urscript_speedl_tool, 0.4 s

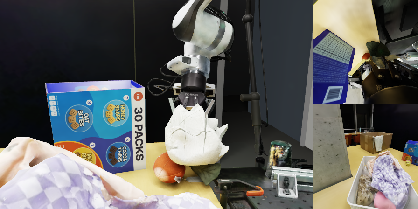R 92 251 805, -14 81 -57, 97 0 -24, 36. Camera 357, 0 22 98, 100 0 0

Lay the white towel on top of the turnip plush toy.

speedl(in_tool([0.000, 0.000, -0.001, -0.01, -0.01, 0.00]), a=5)
rq_move(9)
